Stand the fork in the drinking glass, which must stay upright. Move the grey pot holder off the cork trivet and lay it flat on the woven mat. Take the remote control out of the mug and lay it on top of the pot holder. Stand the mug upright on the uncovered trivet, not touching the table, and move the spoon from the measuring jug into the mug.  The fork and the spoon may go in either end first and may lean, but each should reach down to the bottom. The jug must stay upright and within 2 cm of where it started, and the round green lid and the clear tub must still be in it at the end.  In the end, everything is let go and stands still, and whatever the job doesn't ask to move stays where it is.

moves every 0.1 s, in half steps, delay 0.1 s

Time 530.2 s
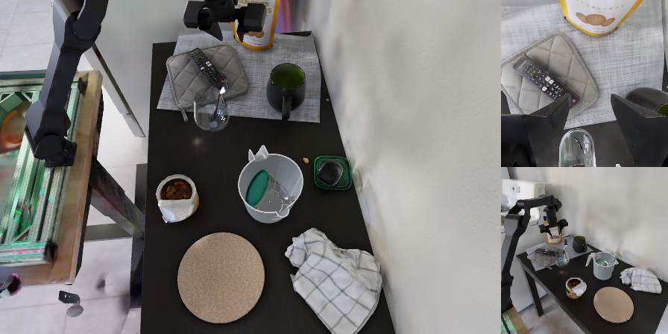C563 R492641411518597519593490465048

R563488463530560501500
R560498466530560501496
R558506465531560502500
R556512467530560503495
R555512468531560502500
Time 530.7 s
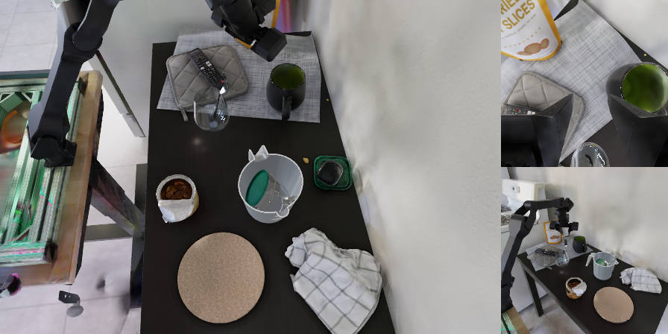C563 R507641402531591529561504421044

R547512472528552502500
R541514477524546503500
R530508482517532501500
R519508488511520501500
R509506495504510502500
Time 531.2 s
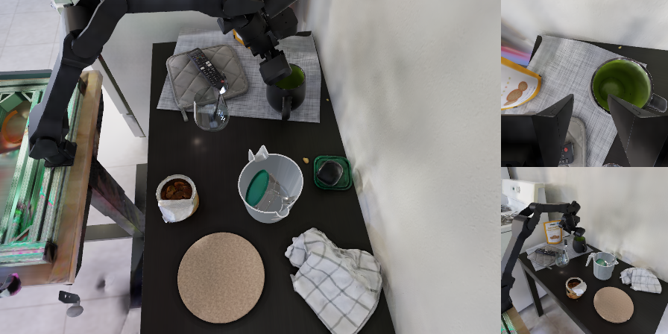C563 R516644397541586531530519407042

hold
hold
hold
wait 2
R508516506500500500495
R516532510500500500495
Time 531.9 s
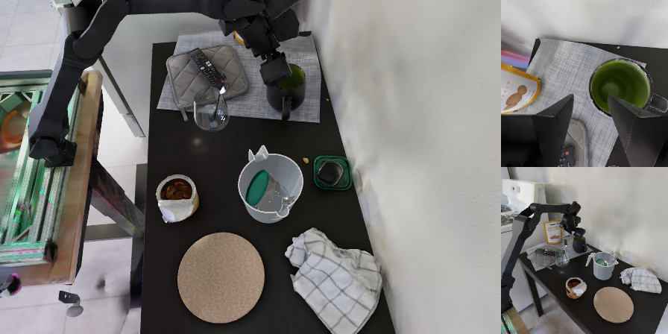C563 R517645397541586531529520406040

R523542514500500500493
R524544516
R522536513500500500494
R515528511
R508514506500500500468
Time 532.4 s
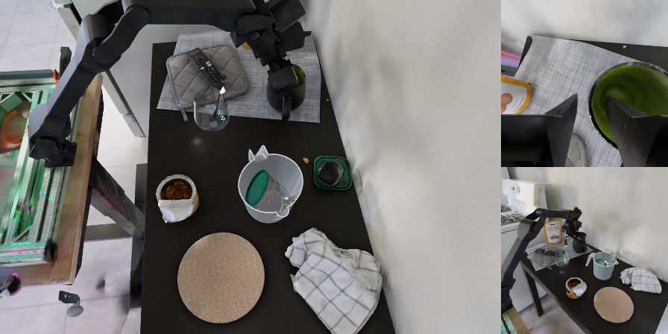C563 R522655400540586531529520406029

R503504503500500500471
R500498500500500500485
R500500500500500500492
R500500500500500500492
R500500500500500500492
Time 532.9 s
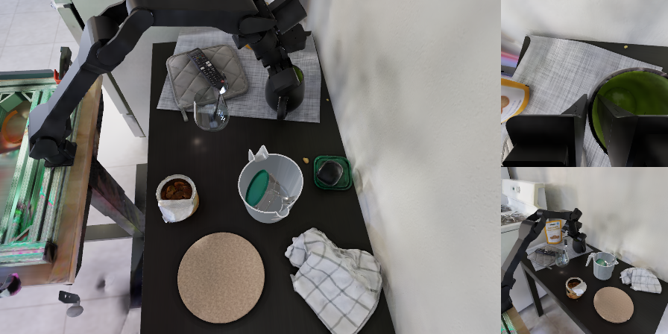C563 R522655400540586531529520406008

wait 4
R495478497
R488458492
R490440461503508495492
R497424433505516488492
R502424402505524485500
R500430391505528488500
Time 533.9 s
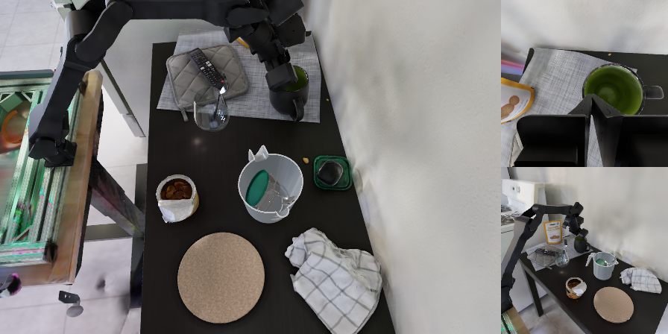C563 R521641389548583529521520404000

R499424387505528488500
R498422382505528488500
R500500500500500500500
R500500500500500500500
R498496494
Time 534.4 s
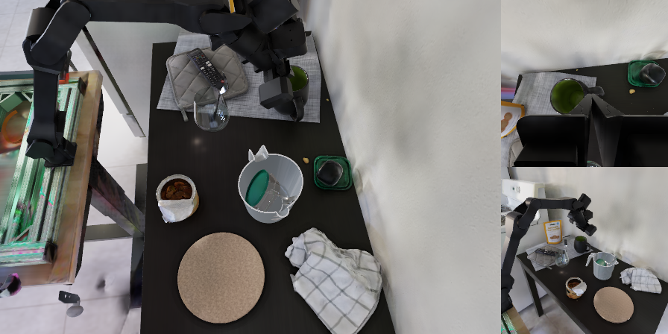C563 R520633377555580524511522403000

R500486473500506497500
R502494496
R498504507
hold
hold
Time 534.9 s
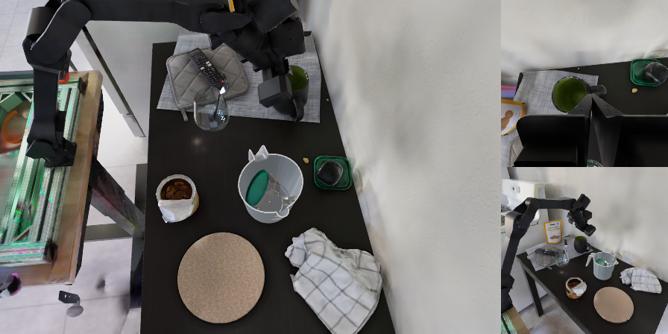C563 R521629371558579522508521403000

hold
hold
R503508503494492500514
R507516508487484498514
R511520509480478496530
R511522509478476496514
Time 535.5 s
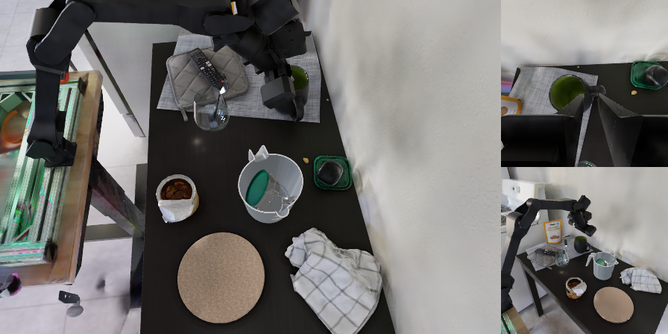C563 R522632372556580522517515403023

R516528512473470494522
R518534514468464494512
R519536515466460492500
R519536515465460493495
R515528511473470494494
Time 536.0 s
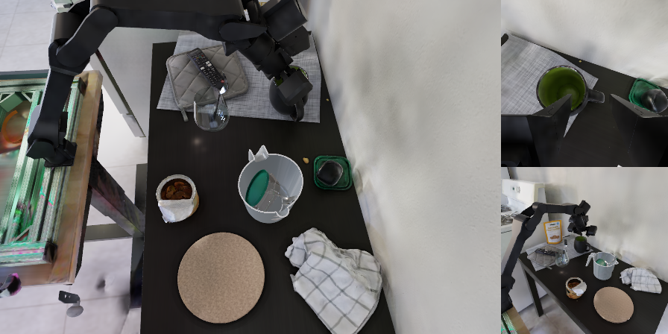C563 R526641376554582520547490413044

R511520506480478496500
R504508505493490498500
hold
hold
hold
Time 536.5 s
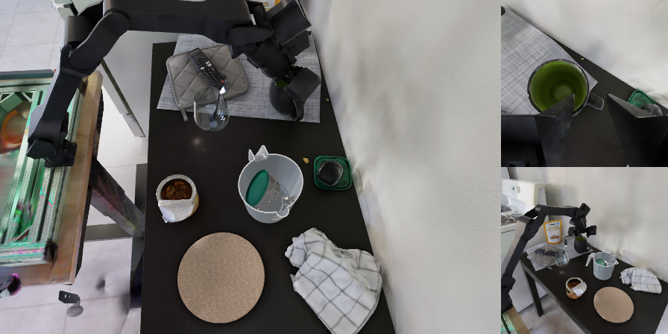C563 R527644377553583518556482419039

R511514506500494500500
R521530508500488500500
R528542510500488500493
R529546512498492501493
R525536510500496500495
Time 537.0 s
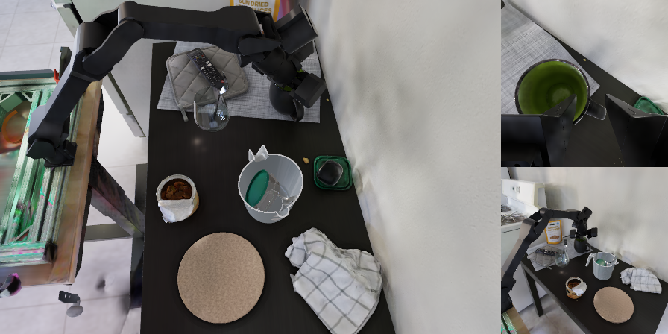C563 R532651379552583522561482423030

R519528507
R511514504500500500468
R506502500499500498472
R502502499500500500484
R499504498500500500493
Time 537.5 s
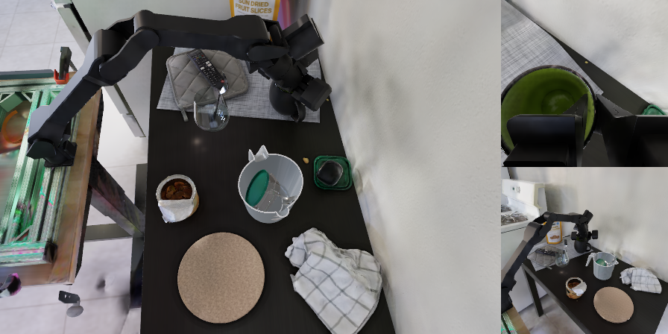C563 R534655380551583523562483423008

R500500500500500500493
R500502497498500501493
hold
hold
hold
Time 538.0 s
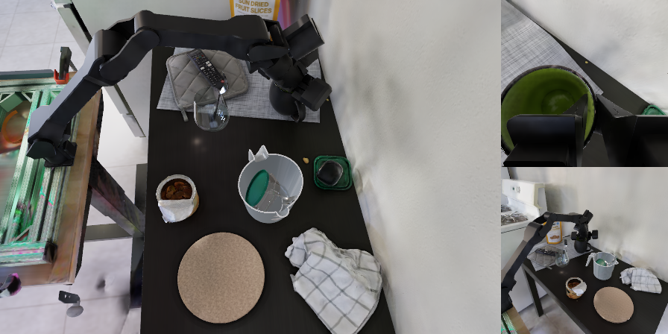C563 R534655380551583523562483423008

hold
R492480497
R485460495
R471440467501510502493
R463424439504516502493
R452420417505522503493
R447422406505524506493
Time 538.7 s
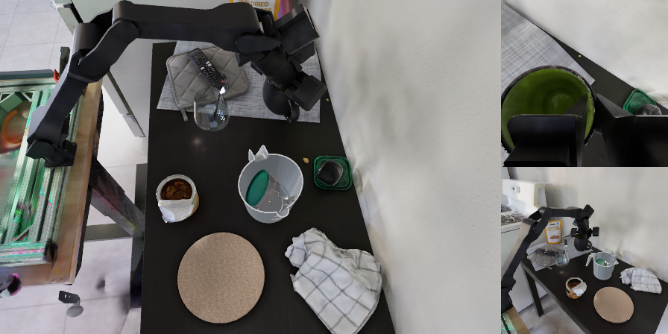C563 R526642369551584518555485418007

R442422404505524506493
R442422404505524506493
R440428401504524507493
R439434400504524507493
R433446396499524508493
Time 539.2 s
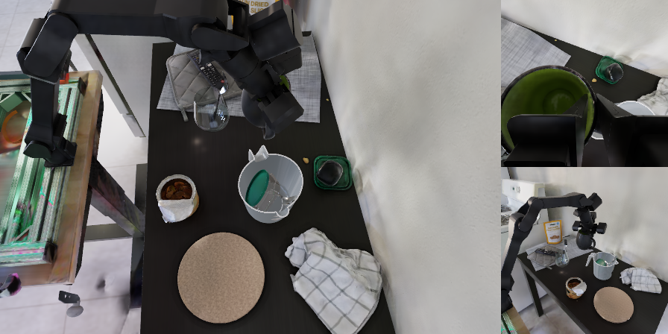C563 R512624344547587510536491407007

R429456395498522510493
R423476394495518512493
R419492393493514514493
R422514393489514512493
R428530393488514511493
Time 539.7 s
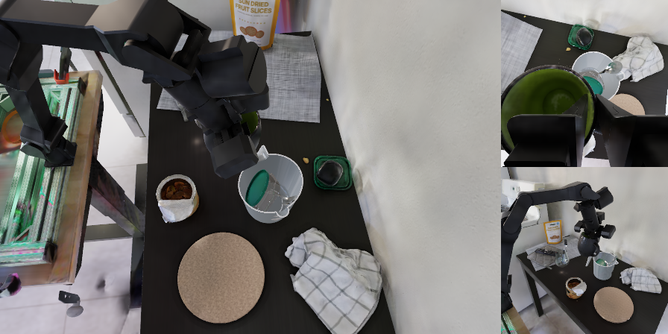C563 R493619317539592500522490403007

R443544390490518504493
R458548385492520497493
R475554384494524490493
R486558387495526486493
R499558392496528480493
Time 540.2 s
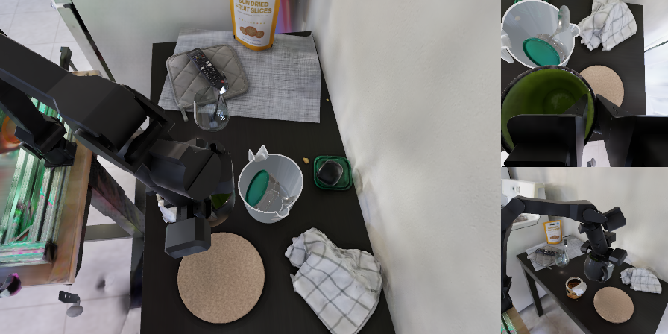C563 R483633288540591486503483401007

R504560393497528479493
R506552407497524481493
R507544420498520483493
R506528447498514489493
R505516466499510490493
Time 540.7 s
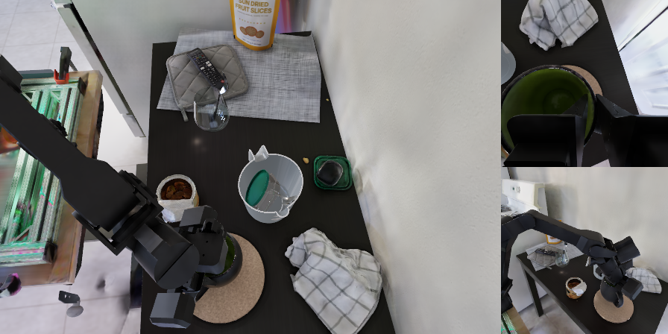C563 R483647266548584475481482403007

R504504486499504496493
R503498495
R503494500
R503494500
R503494500
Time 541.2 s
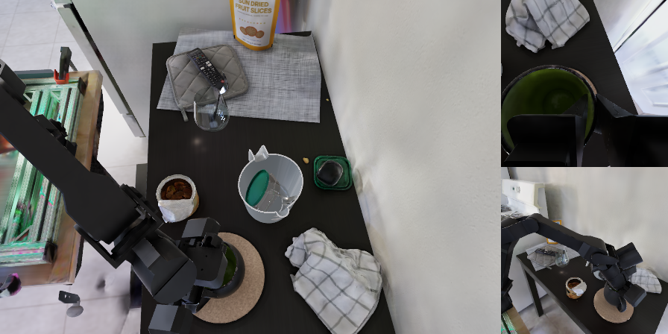C563 R483648265549583474478483404007

R503494500
R503494500
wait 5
R503516500
R504530499
R504532499
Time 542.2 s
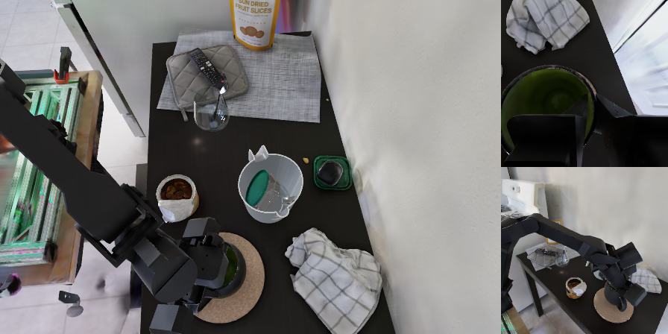C563 R484650265549583474479482404007

R502528499
R500514500
R497506500
R498504501
R500504500
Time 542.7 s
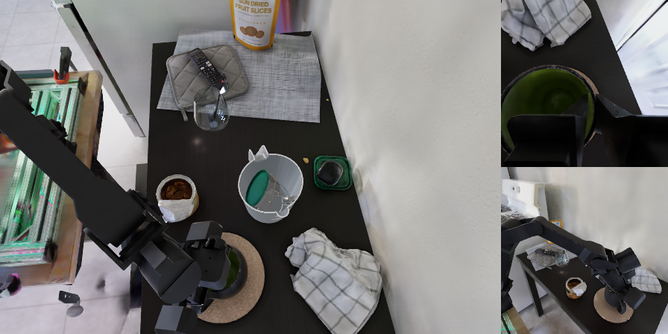C563 R484653265550583473479482404007

hold
R498504501
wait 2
R500502500500500500521
R500502500500500500521
R491484505500500500518
R484464509
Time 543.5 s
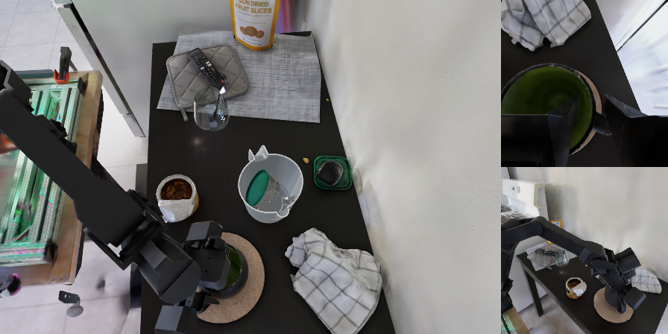C563 R484652265550583474479482404028

R481438509
R485424508
R493436504
R497452500
R499478498
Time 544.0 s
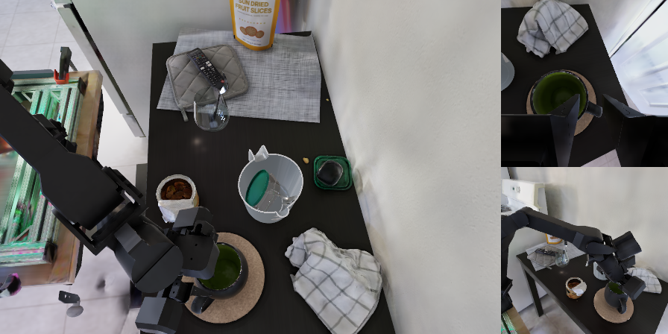C563 R481638266550582473478482404027

R500492500
hold
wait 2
R513498518503506497505
R525498534506512495505
R547494565508522488512
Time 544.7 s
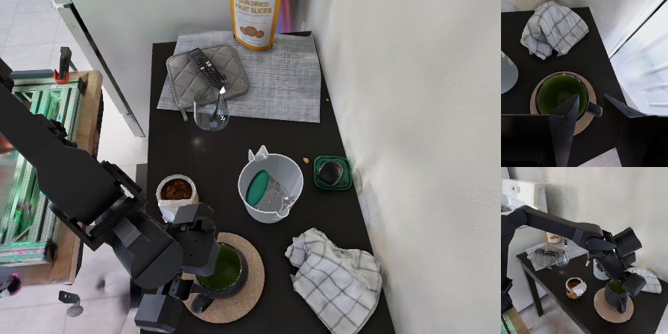C563 R484637270550582474475484404033

R560494583509530486509
R571492600511536482511
R575490604513538481505
R575492607513540481506
R574490603513540481500
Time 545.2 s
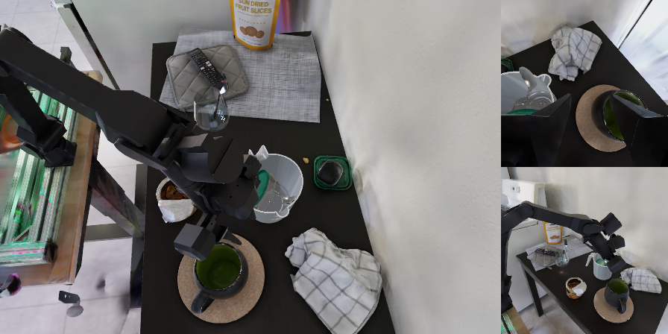C563 R501635294551578464446496416048

R565492589511534485500
R555494574509528486500
R536496551506520492500
R525498537505514493500
R512498514503508497500
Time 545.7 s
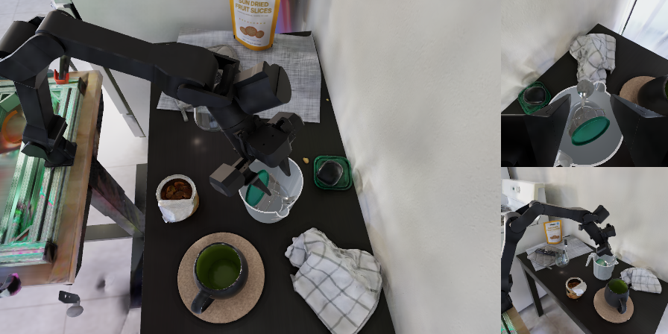C563 R512634310549576457429506430049

R504498505
hold
hold
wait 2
R510516494
R520530483497500500500
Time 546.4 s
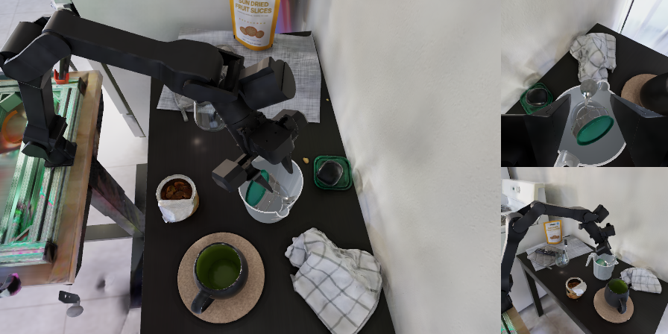C563 R513635311548576457428506431049

R526540478
R526544478
R523534480500500500495
R519526486500498500495
R509512492500498500460
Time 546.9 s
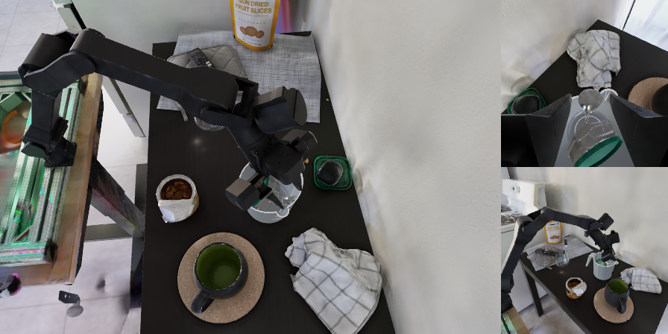C563 R519644305548576456428506431040

R503502497500500500460
R500500500500500500470
R501498502500500500473
R498500501500500500473
R500500500500500500473
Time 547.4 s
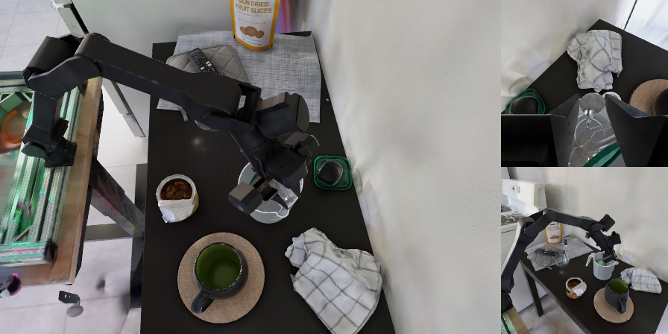C563 R519645305548576456428506430027

hold
hold
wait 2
R503480495497500497490
R508460488493500495490
R511442482491498492490
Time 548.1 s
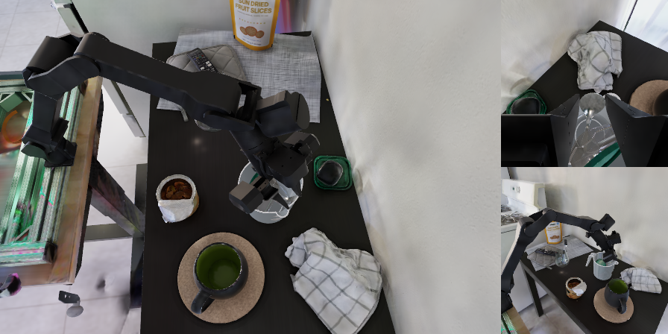C563 R520642304550574455428506430027

R511432479489498491490
R510418481488494486490
R508408485487492485490
R502398496483490483490
R498392507483488483490
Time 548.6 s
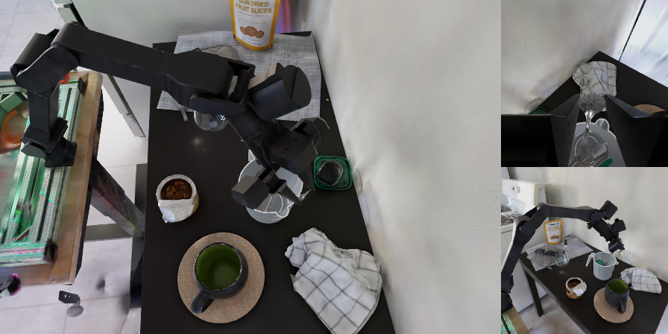C563 R523621300560563451433506426027

R489406502487490485490
R482420492489494488490
R462448459496502493490
R445468437502506496490
R425480411506510500490
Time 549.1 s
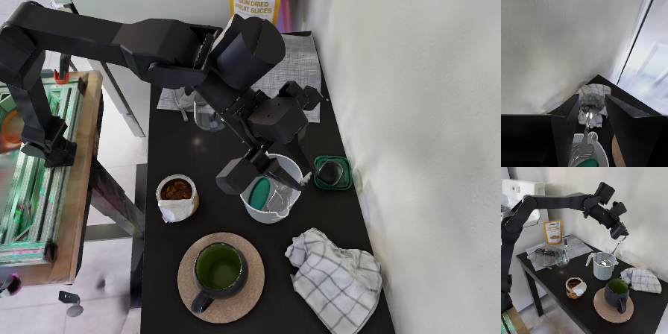C563 R516603294567554448435507424027

R417482402507512502490
R414492399504514499490
R414502399500514497490
R426514413497512497490
R438520427495510497490
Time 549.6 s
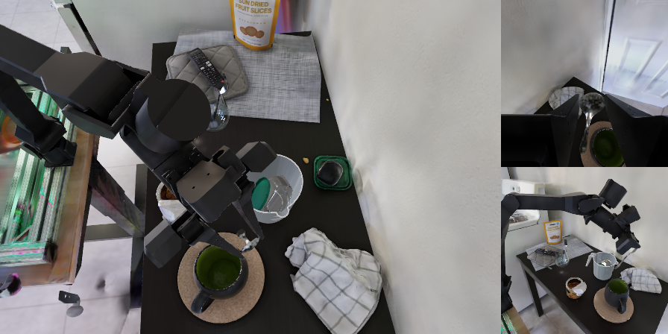C563 R495602269561555443427510432027

R458518449495508497490
R472514466496506498490
R487506485
R496502495
hold
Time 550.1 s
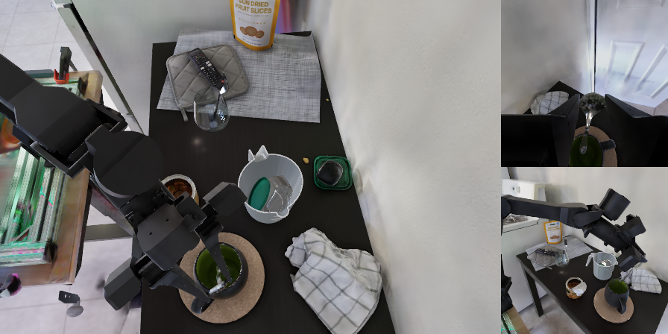C563 R489605261559552438424509436027

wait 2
R503520503503498503490
R501538502505496506490
R501568504504498505490
R501584510501498504490
R498592510
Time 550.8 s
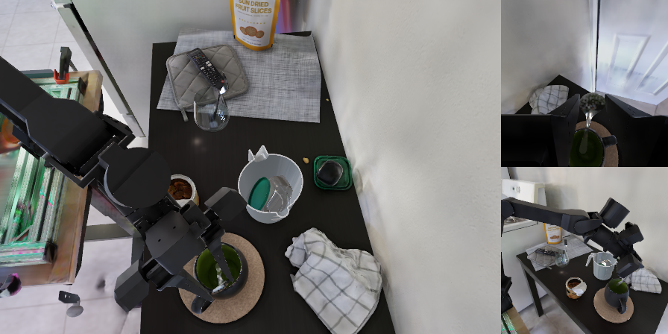C563 R489617263559555441425509434027

R499586511
R500572506
R498562504
R500542503
R500534500
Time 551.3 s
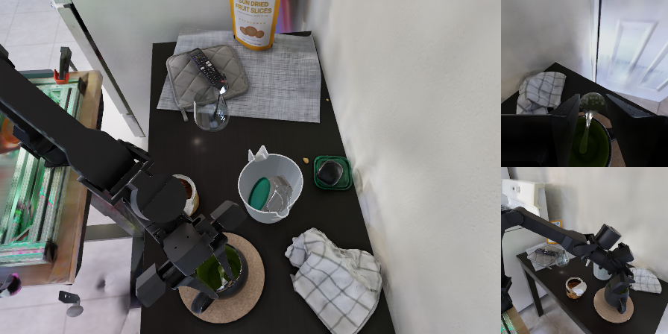C563 R489633265559555441426508434027

R500516500
R500508500
hold
hold
R500502500500500500526
R498502501500500500526
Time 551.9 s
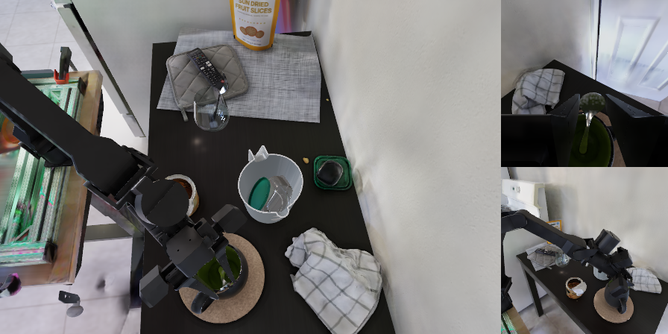C563 R489635265559555441426508434028

R489490509500500500525
R480476520
R470450529
R465432536
R468430531
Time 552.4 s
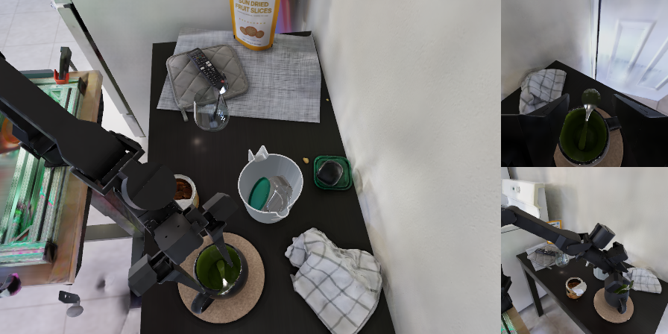C563 R483627270559555441426508433053

R476432524
R483448517
R488462511
R494484505
R498496501
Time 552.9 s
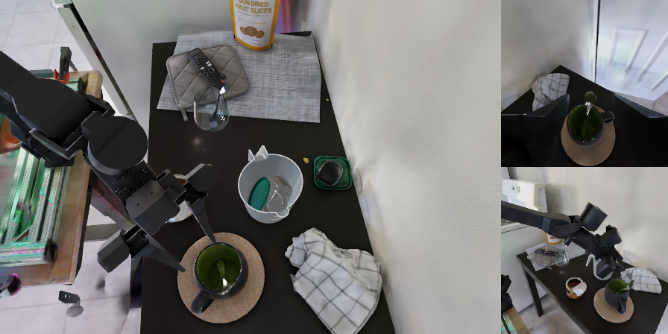C563 R480615274559555441426508433053

R500500500
hold
hold
hold
hold
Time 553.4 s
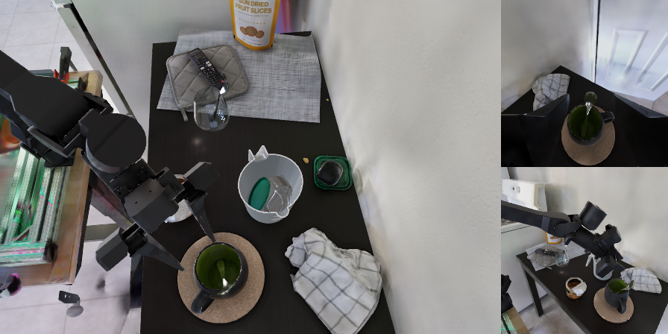C563 R480615274559555441426508433053

hold
hold
hold
hold
hold
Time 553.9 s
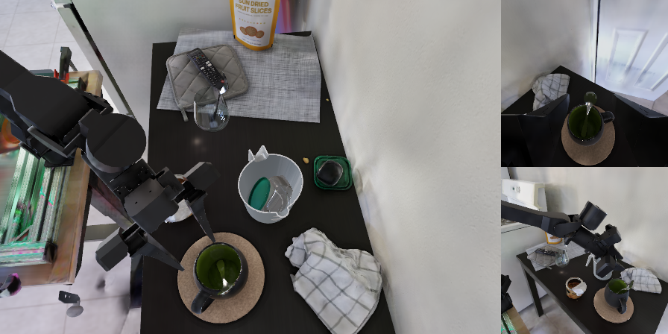C563 R480615274559555441426508433053

hold
hold
hold
hold
hold
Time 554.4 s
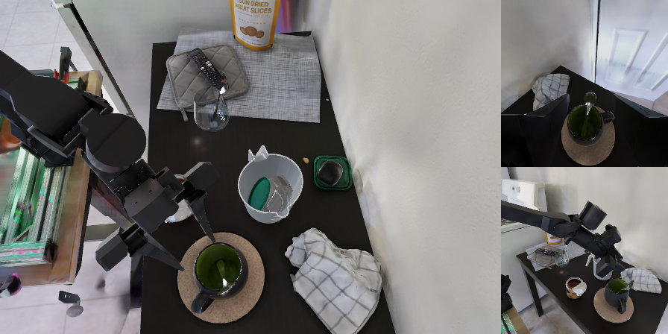C563 R480615274559555441426508433053

done
